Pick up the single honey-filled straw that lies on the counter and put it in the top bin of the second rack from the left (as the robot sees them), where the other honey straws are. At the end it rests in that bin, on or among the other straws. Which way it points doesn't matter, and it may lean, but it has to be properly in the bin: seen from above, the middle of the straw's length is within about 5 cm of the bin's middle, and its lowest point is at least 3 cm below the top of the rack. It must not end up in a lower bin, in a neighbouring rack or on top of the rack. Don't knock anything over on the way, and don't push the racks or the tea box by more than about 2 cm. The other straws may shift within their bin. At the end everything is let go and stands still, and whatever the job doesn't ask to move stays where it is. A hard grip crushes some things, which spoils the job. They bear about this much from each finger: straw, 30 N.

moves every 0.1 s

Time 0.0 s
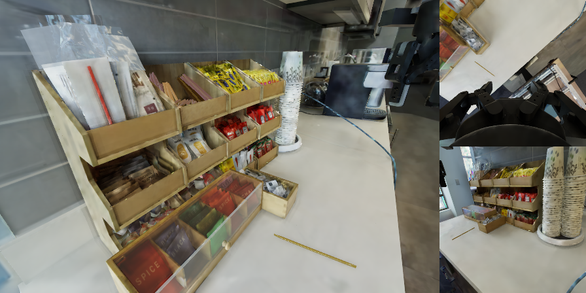C525 R592522339500600496598501518085

R496505498502497500462
R493510497503495501462
R485522492507488502465
R479530489510484503481
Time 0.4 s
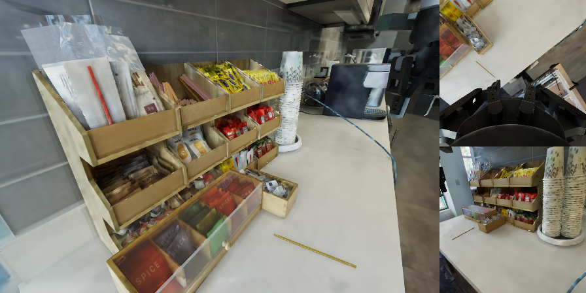C525 R588527338498600502596501527049

R471542484513478504500
R467547483514476506500
R464553482514475507500
R463553482513475508500
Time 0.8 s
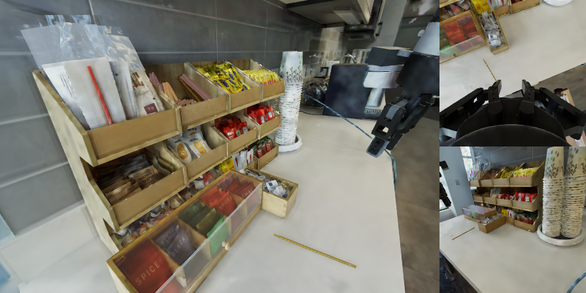C525 R575543332487597518584501554047

R464555482512476508500
R464557482511477509500
R464560484509479509500
R464561485508480509500
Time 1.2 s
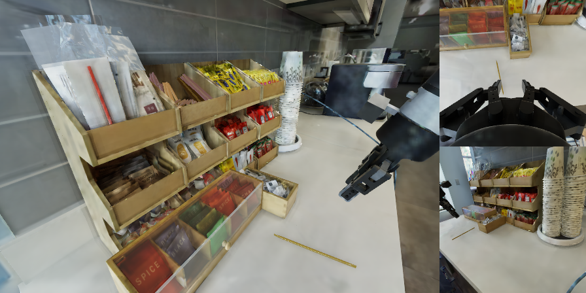C525 R561563327469591526565501576047

R467559487506483507500
R471556487504486506500
R477550491502491503500
R482545492501493502500
